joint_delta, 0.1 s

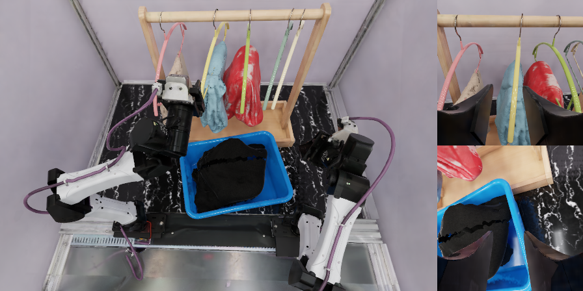R joints -21 37 58 -55 -28 12, 199 -288 285, 85 17 -49, -6 -90 -42, 40. L joints -71 70 77 27 -60 29, 247 74 527, 95 -10 28, -11 -99 3, 39. Camera -194 -18 972, 50 3 -87, 3 -100 -1

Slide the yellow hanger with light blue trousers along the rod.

R500500500500500500499 L495506504489508511501
